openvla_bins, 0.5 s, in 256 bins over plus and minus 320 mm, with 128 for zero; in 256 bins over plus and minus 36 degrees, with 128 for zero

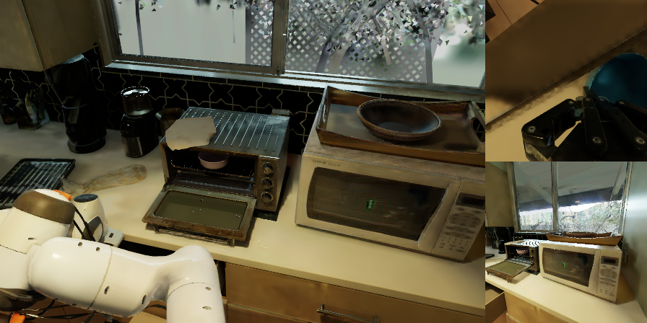R -489 413 1221, -4 89 46, -67 -36 64, 3. Camera 862, 0 -83 -56

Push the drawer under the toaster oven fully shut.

128 128 128 128 127 128 71
